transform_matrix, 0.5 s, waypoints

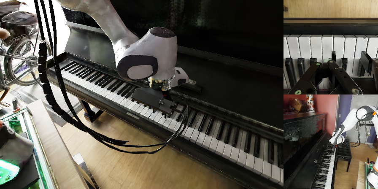R 518 -207 33, 2 0 -100, -30 95 -1, 50. Camera 231 -475 533, 42 57 -70, 77 -64 -6
matrix: -0.954 -0.298 0.022 0.518 -0.298 0.955 -0.001 -0.207 -0.020 -0.007 -1.000 0.033; gripper: 0.050

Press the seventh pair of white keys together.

matrix: -0.955 -0.298 -0.001 0.470 -0.298 0.955 0.004 -0.212 0.000 0.004 -1.000 0.107; gripper: 0.087
